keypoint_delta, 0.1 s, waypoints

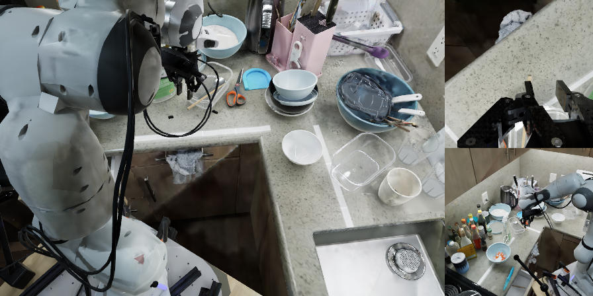R -117 728 674, -10 98 -15, -88 -1 48, 34. Camera 880, 0 84 54, 100 0 0

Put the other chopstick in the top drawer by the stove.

R510503511494498495503500493
